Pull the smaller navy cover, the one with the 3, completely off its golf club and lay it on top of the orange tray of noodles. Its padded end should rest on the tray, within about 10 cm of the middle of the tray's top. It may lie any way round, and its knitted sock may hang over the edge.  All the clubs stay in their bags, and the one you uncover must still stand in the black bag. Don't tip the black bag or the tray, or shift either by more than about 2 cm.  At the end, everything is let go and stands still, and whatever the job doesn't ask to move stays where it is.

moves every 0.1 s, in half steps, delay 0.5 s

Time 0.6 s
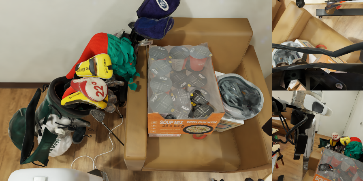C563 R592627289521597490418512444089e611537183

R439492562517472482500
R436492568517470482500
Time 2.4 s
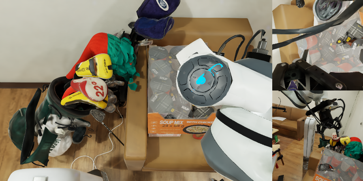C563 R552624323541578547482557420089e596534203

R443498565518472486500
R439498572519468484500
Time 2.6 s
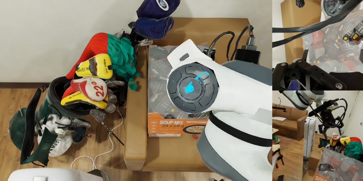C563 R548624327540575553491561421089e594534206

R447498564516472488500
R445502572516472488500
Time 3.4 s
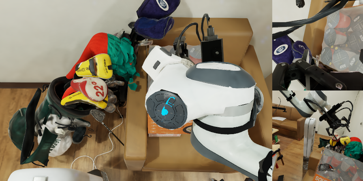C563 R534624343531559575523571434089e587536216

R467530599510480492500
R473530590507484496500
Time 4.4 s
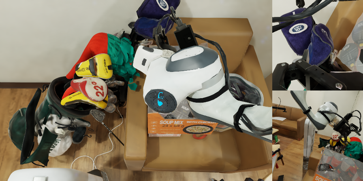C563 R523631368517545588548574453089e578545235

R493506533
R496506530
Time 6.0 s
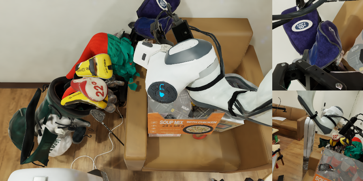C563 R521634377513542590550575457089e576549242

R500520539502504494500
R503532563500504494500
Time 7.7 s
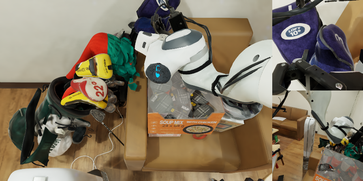C563 R523644397516541590550575457089e572564257

R500504508
R499502504
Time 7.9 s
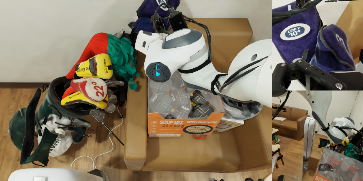C563 R523645398516541590550575457089e571565258

hold
hold
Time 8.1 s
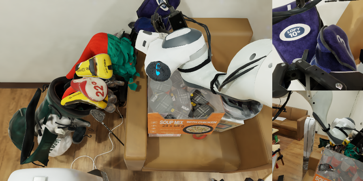C563 R523645400516541590550575457089e571566258

R502502501498500499460
R502502499498500499460
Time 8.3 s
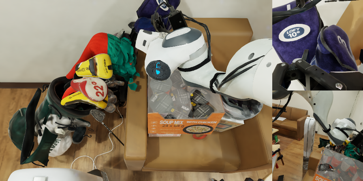C563 R524646401516541590550575457089e571566259

R502502499498502499460
R502502499498502499460
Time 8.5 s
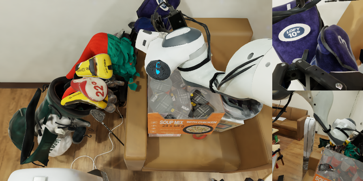C563 R523646401515541590551575457089e571567259

R501502498500500500460
R501502498500500500460
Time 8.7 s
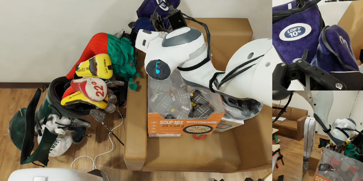C563 R523646401515541590552574457088e571567259

hold
hold
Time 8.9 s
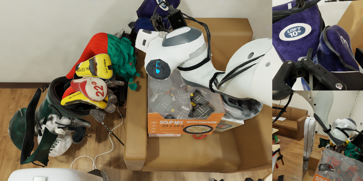C563 R523646401515541590552574457076e571567259

hold
hold
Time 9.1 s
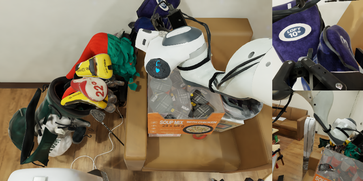C563 R523646401516542590552574457076e571567259

R505494491
R507484483
R509476475
R511466466
R510452455
R510440449
R512428441
R513420437
R518406434
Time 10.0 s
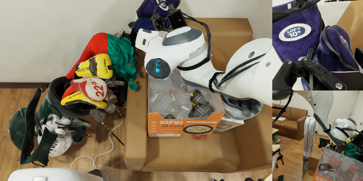C563 R524646401516542590552574457076e571566259

R522394434
R526378426
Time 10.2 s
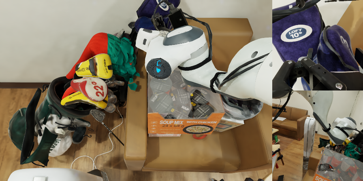C563 R524644400516542590552574457076e572565258

R530366419
R534364408
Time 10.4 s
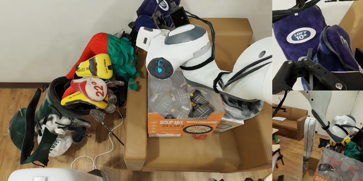C563 R524640398515541590552574457076e573562256

R536366400498500499460
R540376393498500499460
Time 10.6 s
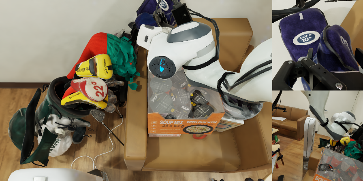C563 R525635396515541590552574457076e574558253

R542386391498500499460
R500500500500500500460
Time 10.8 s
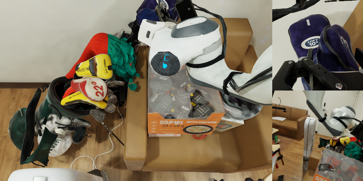C563 R526626393515541590552574457074e576554249

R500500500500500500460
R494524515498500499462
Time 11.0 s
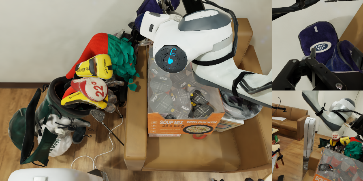C563 R527616389515541590551575458063e579549243

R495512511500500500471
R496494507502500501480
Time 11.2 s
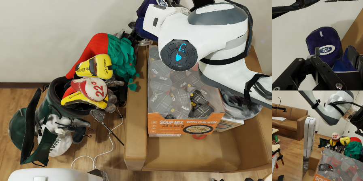C563 R529607384515540590551575458050e582545237

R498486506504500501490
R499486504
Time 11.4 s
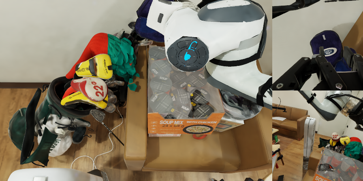C563 R530602381515540590551575458034e583542233

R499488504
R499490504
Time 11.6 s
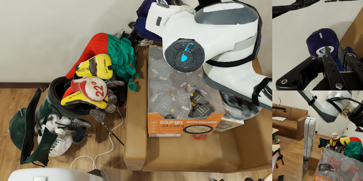C563 R530606382515541590552574457015e583543234

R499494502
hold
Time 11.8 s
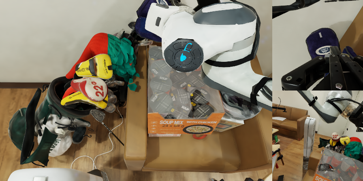C563 R530606382515541590552574457001e583543235

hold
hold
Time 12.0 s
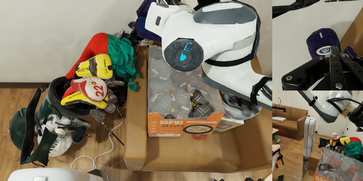C563 R530605382515541590552574457000e583543235

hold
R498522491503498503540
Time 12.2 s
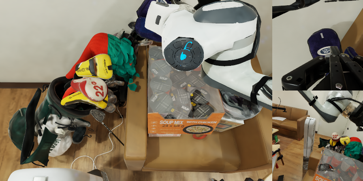C563 R529605383515541590552574458000e583543235

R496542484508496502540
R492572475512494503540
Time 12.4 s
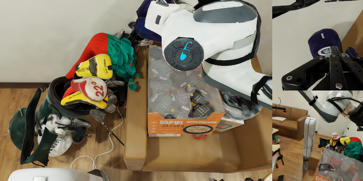C563 R529604383515540590552575458000e583543235

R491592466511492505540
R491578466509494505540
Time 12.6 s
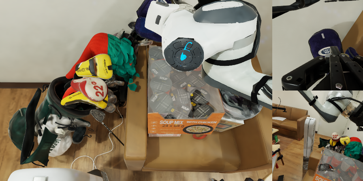C563 R529604383515540590552575458000e583543235

R492576467511494505540
R492574469515494504540
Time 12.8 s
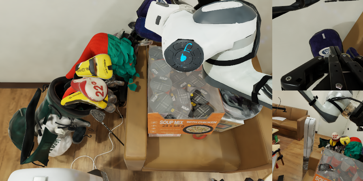C563 R529605383514539591552576460008e582544235

R495558472516496502540
R494568476518494503532
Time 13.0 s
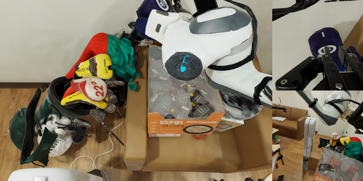C563 R529609382512535593552577464026e582544236

R494570478520494503523
R495554482518494503515
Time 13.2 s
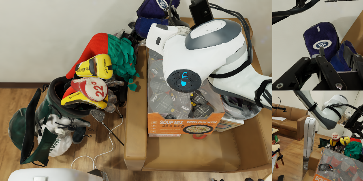C563 R528616381509534594552579467043e581545237

R496554484515494504506
R495546486515494504500
